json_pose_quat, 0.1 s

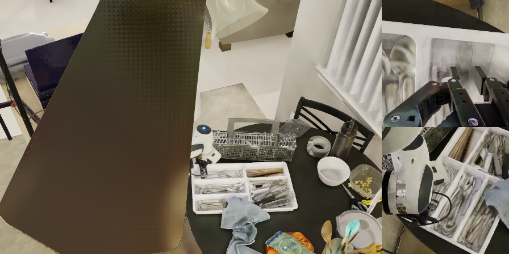R 302 366 15, 0 0 -100, -91 41 0, 26. Camera 1317 -355 1668, -58 37 -72, 54 84 0
{"arm": {"position": [0.302, 0.366, 0.015], "rotation": [0.000, 0.544, -0.839, -0.002], "gripper": 0.026}}

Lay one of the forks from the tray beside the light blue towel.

{"arm": {"position": [0.303, 0.366, 0.011], "rotation": [0.003, 0.540, -0.841, 0.001], "gripper": 0.000}}
